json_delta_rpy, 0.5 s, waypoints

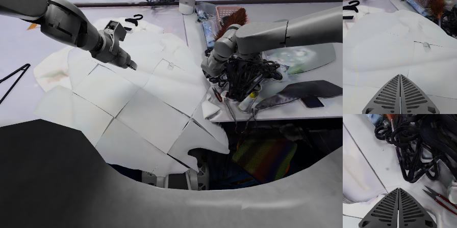R 479 -165 72, 43 1 -90, -57 -77 -28, 0. L 402 201 203, 49 -23 -84, -41 -91 0, 0. Base. Head 0 60. Camera -110 26 653, 50 1 -87, 0 -100 -1

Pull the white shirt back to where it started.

{"right": {"position": {"x": -12.4, "y": 1.9, "z": -0.4}, "rotation": {"roll": -0.2, "pitch": 0.4, "yaw": 0.0}}, "left": {"position": {"x": 0.1, "y": 0.0, "z": 0.0}}, "head": {"pan": 0.0, "tilt": -0.1}}
